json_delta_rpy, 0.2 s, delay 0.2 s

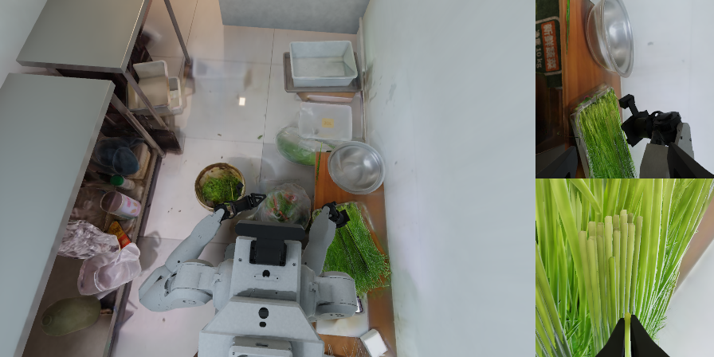R 323 -410 114, -9 -58 -81, 39 -77 51, 4. L 382 46 288, 47 -84 -28, -6 -34 94, 59. Camera 57 7 1490, 34 1 -94, 8 -100 1

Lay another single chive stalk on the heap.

{"right": {"rotation": {"roll": 0.1, "pitch": 0.0, "yaw": 0.0}, "grip": 0.23}}
